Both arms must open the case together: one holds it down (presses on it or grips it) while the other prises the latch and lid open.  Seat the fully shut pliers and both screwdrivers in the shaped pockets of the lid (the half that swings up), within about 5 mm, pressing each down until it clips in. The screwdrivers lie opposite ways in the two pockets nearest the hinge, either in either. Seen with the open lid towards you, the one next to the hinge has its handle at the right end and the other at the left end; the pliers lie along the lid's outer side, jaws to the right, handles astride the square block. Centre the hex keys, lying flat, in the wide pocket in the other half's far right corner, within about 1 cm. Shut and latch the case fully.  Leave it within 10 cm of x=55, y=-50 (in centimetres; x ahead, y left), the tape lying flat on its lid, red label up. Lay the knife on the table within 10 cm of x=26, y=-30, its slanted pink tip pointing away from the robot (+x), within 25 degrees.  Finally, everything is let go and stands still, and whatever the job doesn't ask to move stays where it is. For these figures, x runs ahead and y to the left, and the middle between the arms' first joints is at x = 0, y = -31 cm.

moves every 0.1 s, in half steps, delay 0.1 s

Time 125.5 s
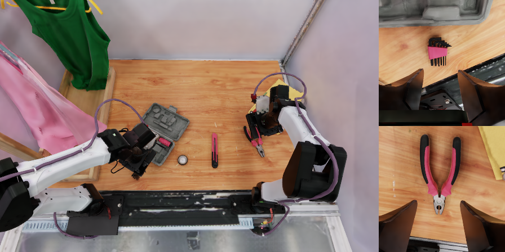C562 R578693347493596528596499527067 L453698309509598517586502449054

hold
R502520497500504500500 L496518502
R505538496500506500500 L494536506500496500500
R507554497500508500500 L493552508
R509556505503508499500 L497558512501494498500
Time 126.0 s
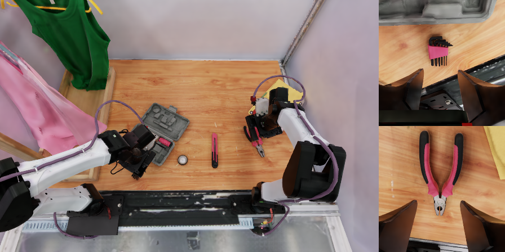C562 R578696345493596527596499526067 L453699309508598517586502449054

R506552513503508499500 L506556518502496497500
R505552515503506499500 L510552518
R503540514503506499500 L513542517505498496500
R504530512503506499500 L513532517505498496500
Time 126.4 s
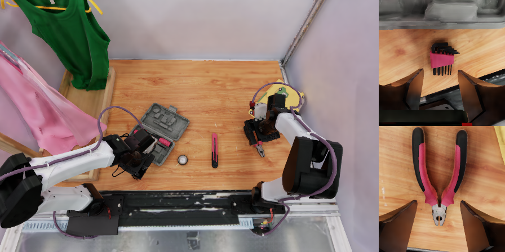C562 R578703344493596527597499525067 L451707308506599515587502451054

R504522512503506499500 L511526516503498495500
R503522511 L511526513
R501520505 L507522511
R501516503497506501500 L506518509
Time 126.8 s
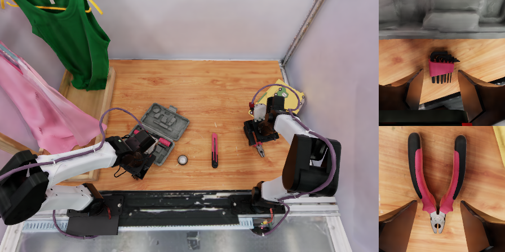C562 R579706345494595530597498525067 L452710309507598516587502451054

R501512503497506501463 L506518509501500498467
R501510503497506501463 L506518509501500498467
R501510503497506501473 L501518510503500499476
R503510502496506500487 L501518510502500501487
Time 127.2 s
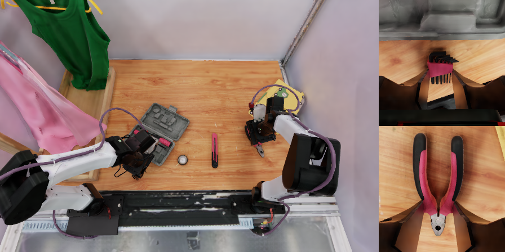C562 R578707345493595530597499525044 L452710309508598516587500451034

R503510502497506498487 L501518510502500501487
R503510502497504498487 L501518510502500501487
R503510502 L499518509
R503510502 L501518510
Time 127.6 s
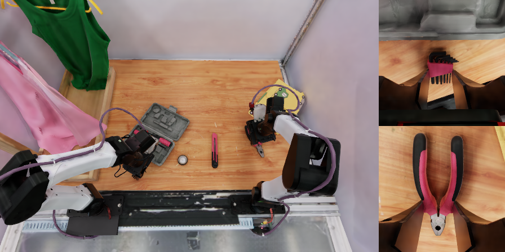C562 R578707345493595530597499524044 L452710309508598516587500451034

R503510502 L501506510
R503510502 L501496510
R503500502 L501484510
R503490502 L501472510
R503482502 L504444512
R503476502 L512416519
R503472502 L514404523
R504456505 L524420538
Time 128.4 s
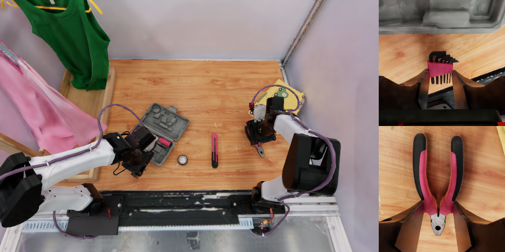C562 R578707345493596528597500524044 L453703310509598516587500451034

R503444511 L529442548
R502430515 L537458562
R503438518507502497490 L528476550
R502434515508502498490 L532480555
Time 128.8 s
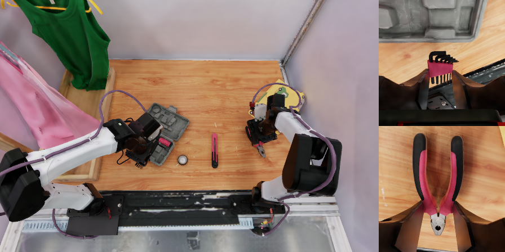C562 R578704344493597525597501524044 L458694316509598517588500452034

R502432513507502497490 L536480560
R502426513505502499490 L549476577
R501432517508502498490 L540482564
R502446515508502498490 L539486563
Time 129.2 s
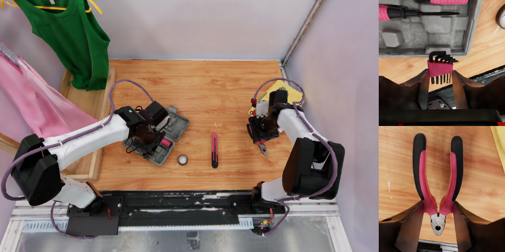C562 R579698344493597525597501524044 L465691326508598517588501452034

R501462510505502499490 L539490563
R501468510505502499490 L551490578
R501468514508502498490 L542494565
R501468517508502498490 L540498562
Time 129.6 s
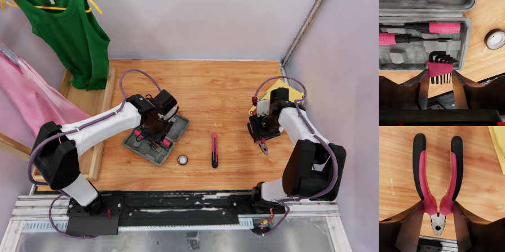C562 R578696344493597524597501523044 L472690335508598517588501452034

R501470517508502498490 L540502562
R502478513508502498490 L551502578
R502490504 L539506563
L536510560
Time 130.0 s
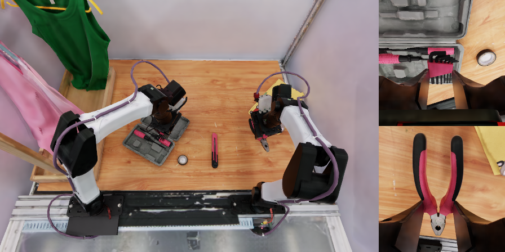C562 R579692346494596529598499522044 L479690344508598518588502452034

R499504497 L536512560
R499506497 L549514577
R499506497 L539516563
R499506497 L531520554
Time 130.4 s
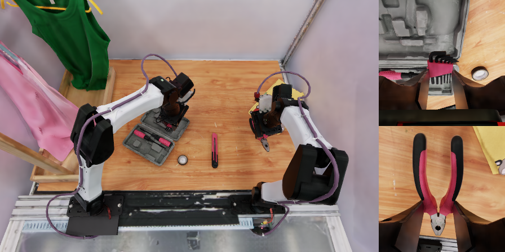C562 R579691346495595529598499522044 L485691352508598518588502452034

R499506497 L523518542
R499506497 L528516547
R499506497 L524520545
R499506497 L516518535
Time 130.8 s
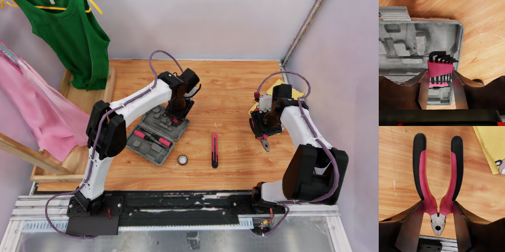C562 R579691346495595529598499522044 L491694360508598518588502452034

R499506497 L509520524
R499506497 L504520516
R499506497 L500522512
R501506498 L502526513
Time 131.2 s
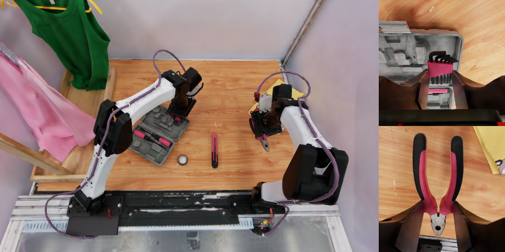C562 R579691346495596529598499522044 L492696363507598517588502452034

L502532513
L502536513
L502534513
L502530513
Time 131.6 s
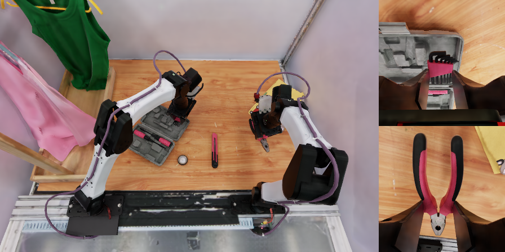C562 R579692346495596529598499522044 L492697363507598517588502452034

L502526513
L502524513
L502524513
L500524512
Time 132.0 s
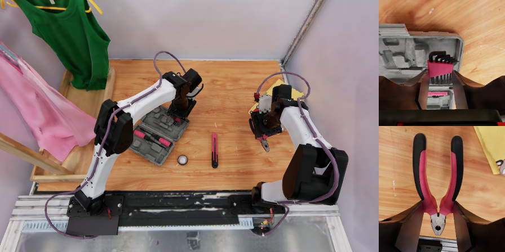C562 R579692346495595529598499522044 L492698363507598517588502452034

L501520510
L501512505
L503504502
L504498500
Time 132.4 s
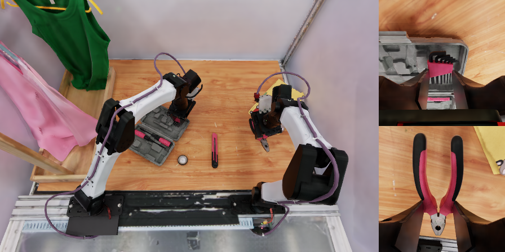C562 R579692346495595529598499522044 L492701365507598517587502452034

L503496499
L501496498
L501496498
L501496498
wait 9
L500510496502502501490
L501520491502504501490
L500532488503506499490
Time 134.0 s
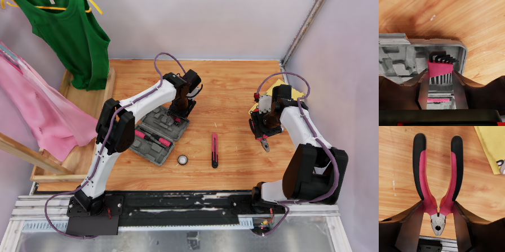C562 R579692346495596529598499522044 L492702365507598516587502451035

L501536487503506499490
L508530495505506496490
L516518505509506494490
L517506510510504492490
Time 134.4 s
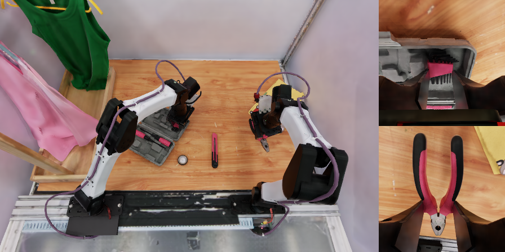C562 R579692346495596529598499522044 L490709361504599513587503450035

L513500510509504494490
L513500510509502494514
L513500510509504494506
L513500510509502494500
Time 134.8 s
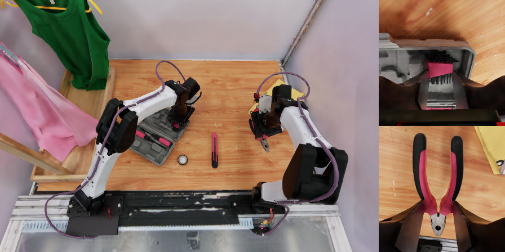C562 R579692346495596529598499522044 L491709361505599514586502450037

L511500509509502494500
L511500509508502495500
L511500509506502494500
L511490509505502496500
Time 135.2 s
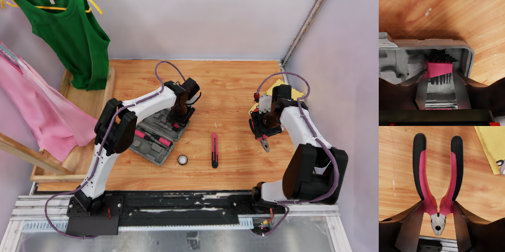C562 R579692346495596529598499522044 L491709362506599515586502449039

L509480508
L508470507
L507458504
L506430506
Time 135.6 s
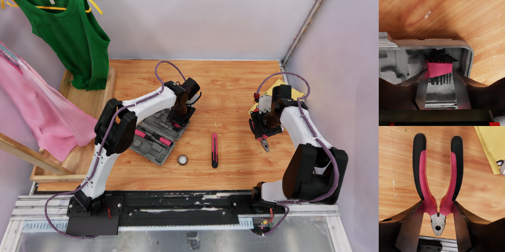C562 R579692346495596529598499522044 L491709362507598516586502449039

L505400508
L500392504
R468496502500494500490 L478398505503498499461
R440494503500490500490 L457410509504494500461
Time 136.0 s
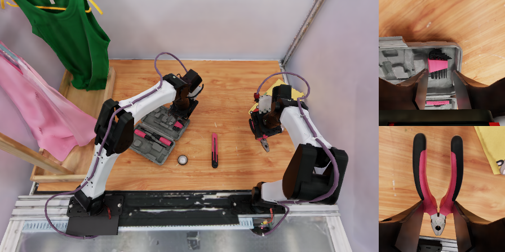C562 R579692346494596529598499522044 L495699366512597521586501448033

R413490505500486500490 L443412517509492501474
R432490503500492500490 L450424517509492501500
R438488502500498500490 L444424531514490497500
R439486505501500498490 L440426536516490496500
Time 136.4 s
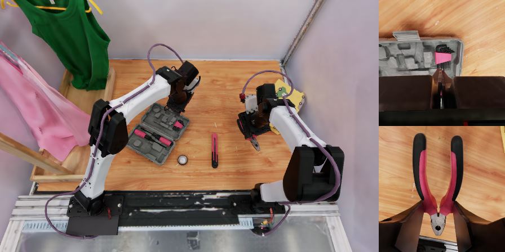C562 R567692346490596528594500533044 L492690369514596526586501450000

R420482508501496498490 L437424546519490495500
R434482509 L447440538516492496500
R435478514504500500490 L448440543519492495500
R434472521506502501490 L450442544519492495500
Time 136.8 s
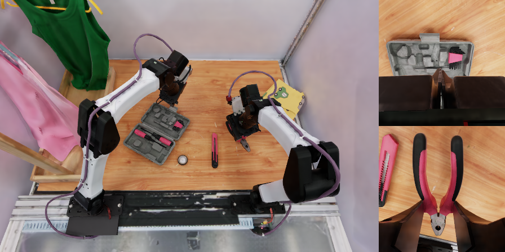C562 R557693345489596525592500540044 L487682374516593533588501453000

R417468525507498500490 L444434550522490495500
R430470523506498501490 L452442541519490495500
R431472521506500501490 L450436544520490494500
R431474517506500501490 L451434545523490493500
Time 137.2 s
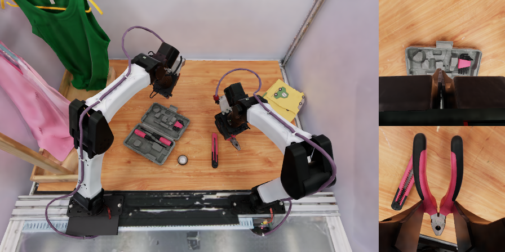C562 R546692346487596524589501545044 L482677381519589542590502456000

R416472519507496500490 L447430552524490491500
R429472517507498500490 L453440542520492494500
R429472517506498501490 L452436544520492494500
R430472516506500501490 L454432545521492492500
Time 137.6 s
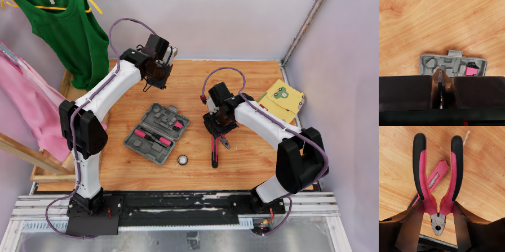C562 R534691347485596523586501551044 L476670388520584551591503460000

R415472516507496500490 L450424552525492490500
R429474513506496501490 L457430544522492490500
R427476509508496502490 L457416548526492488500
R428476510506496501490 L461410549529492487500
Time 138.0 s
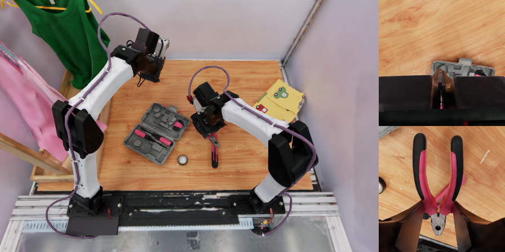C562 R522690347484596523582501557044 L470665395520579559593504464000

R412474510508494502490 L459404557532492486500
R426474511508496502490 L465412546526494488500
R424476505508496502490 L467410543526494488500
R426476506508496502490 L470414538526496488500
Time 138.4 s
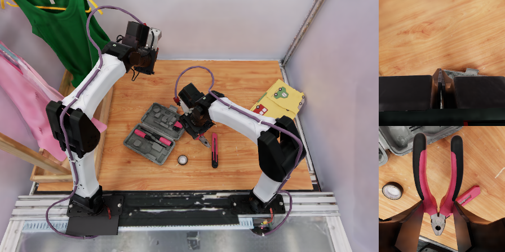C562 R511690346482596522578501563044 L465659402520572566595503468000

R408476505508492502490 L469414540526496488500
R425478504508494502490 L471424532522496490500
R426478499505494503490 L473426528520496491500
R427478498505494503490 L479430523520496491500
